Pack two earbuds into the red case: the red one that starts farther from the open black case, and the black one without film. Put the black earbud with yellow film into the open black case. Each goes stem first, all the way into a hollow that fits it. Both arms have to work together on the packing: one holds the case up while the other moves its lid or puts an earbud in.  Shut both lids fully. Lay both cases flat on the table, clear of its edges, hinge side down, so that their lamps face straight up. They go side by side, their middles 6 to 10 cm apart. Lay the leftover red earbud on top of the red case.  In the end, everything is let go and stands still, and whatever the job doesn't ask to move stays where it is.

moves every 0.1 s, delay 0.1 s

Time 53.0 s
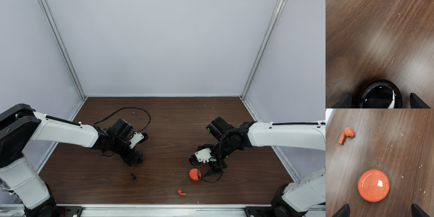C540 R541652332451587493469490594075 L472660353543587524558493419074

R485513493496490497500 L492463495
R483507496497491499500 L495469497
R483505498497492499500 L497476500
R486503498497493499500 L499482502
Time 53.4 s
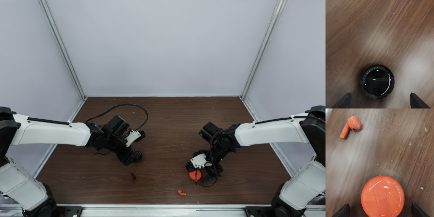C540 R540660330457589485462498592075 L469654350542588523558493419074

R487502497497494499500 L500485503
R491500497498495500500 L502484505502501498500
R495500496499495499500 L503483506502501497500
R498499496500496499500 L503484506503501497500
